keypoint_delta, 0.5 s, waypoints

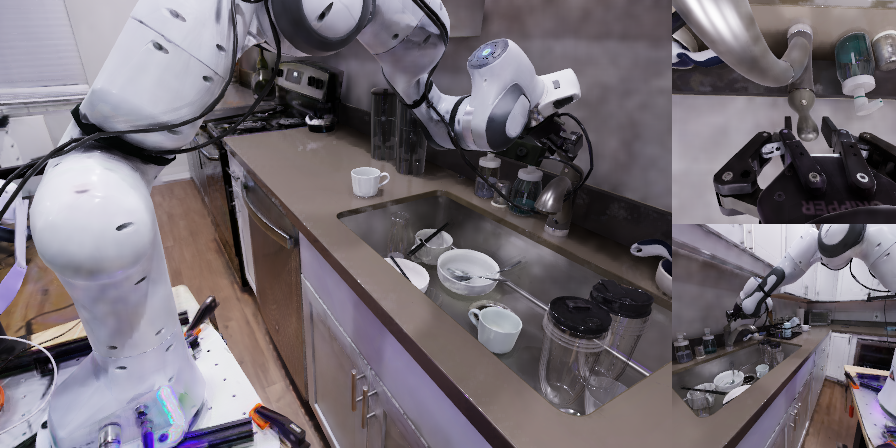R 492 258 823, 70 63 35, -46 1 89, 42. Camera 471, -1 46 89, 100 2 0

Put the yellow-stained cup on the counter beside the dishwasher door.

R506500503503501494495500508
